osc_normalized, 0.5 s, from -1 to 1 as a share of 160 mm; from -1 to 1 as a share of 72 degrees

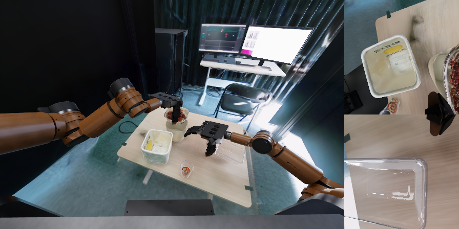R 522 -214 52, -23 -2 -97, -95 -22 22, 150, tips -94 -45 167, -183 -206 117, -160 -231 112, -37 -90 43, -18 -109 35. L 634 -21 209, -26 -10 -96, 94 19 -27, 122, tips -84 50 164, -165 191 127, -136 209 130, -37 90 43, -18 109 36. Base. Camera 92 -1 697, 76 -2 -65, -1 -100 2

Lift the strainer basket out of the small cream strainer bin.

[-0.145, -0.223, 0.529, 0.001, 0.004, 0.001, -0.18, -0.002, -0.120, -0.067, 0.325, 0.305, 0.220, 0.329, 0.326, 0.240, 0.000, 0.000, 0.000, 0.000, 0.000, 0.000, 0.123, 0.258, 0.353, 0.001, 0.001, -0.002, -0.59, 0.000, 0.000, 0.000, 0.000, 0.000, 0.000, 0.000, 0.000, 0.000, 0.000, 0.000, 0.000, 0.000, 0.000, 0.000, 0.000, 0.000, 0.000]
